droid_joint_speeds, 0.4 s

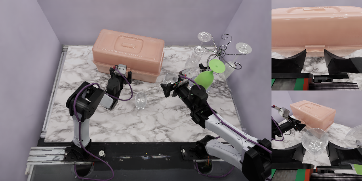R joints 28 56 27 24 0 0, 311 -133 217, 88 47 -10, 48 -88 0, 68. L joints -29 114 41 72 -15 0, 455 101 115, 97 -25 0, -25 -97 -1, 69. Camera -164 56 955, 50 -2 -87, -2 -100 2

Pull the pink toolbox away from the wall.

[-0.01, 0.00, 0.00, 0.00, -0.01, 0.00, 0.69, 0.00, -0.05, -0.10, 0.06, -0.01, 0.02, 0.69]
